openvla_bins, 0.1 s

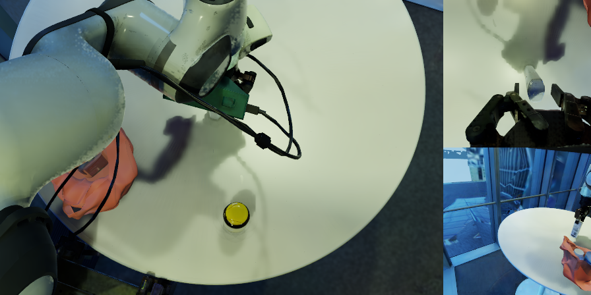R -10 -109 970, 0 28 96, -96 -28 8, 60. Camera 1025, 0 -27 -96

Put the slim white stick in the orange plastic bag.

128 129 129 128 128 128 173
